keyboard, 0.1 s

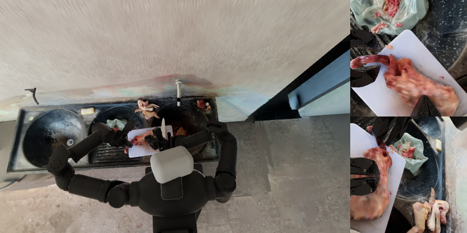R -217 1239 269, -64 65 42, 74 35 58, 0. L -345 1266 229, 7 100 7, 83 -2 -56, 29. Camera 1285, -1 95 33, 100 1 0

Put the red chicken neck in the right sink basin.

R> a1 L> a1 x29
